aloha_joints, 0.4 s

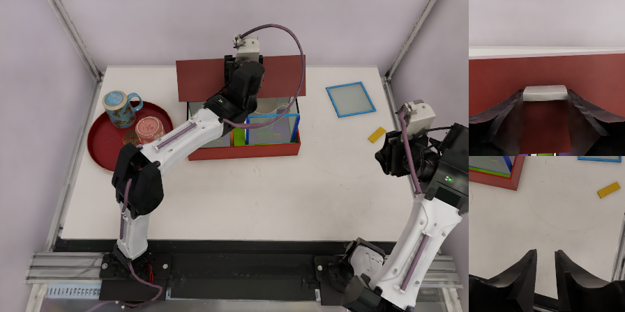R joints -31 53 76 -69 -36 -32, 212 -333 307, 79 22 -57, 27 -96 1, 22. L joints -44 113 103 -3 -46 -7, 485 5 298, 98 4 -20, 4 -100 -2, 44. Camera -174 9 981, 49 2 -87, 1 -100 -1
[-0.763, 1.978, 1.804, -0.048, -0.796, -0.128, 0.51, -0.547, 0.918, 1.331, -1.207, -0.635, -0.564, 0.25]

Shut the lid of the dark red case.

[-0.870, 1.833, 1.613, -0.216, -0.903, -0.323, 0.00, -0.547, 0.918, 1.331, -1.207, -0.635, -0.564, 0.26]
